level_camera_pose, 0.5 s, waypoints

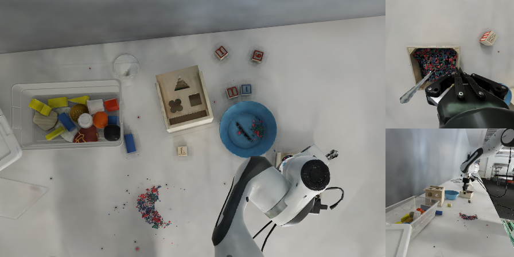R 261 1242 -49, -1 100 -2, -100 -1 9, 5. Camera 1301, 0 100 7, 100 0 0
R565811238499600498400499509005

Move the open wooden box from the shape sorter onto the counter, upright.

R569811240500600500400500508030
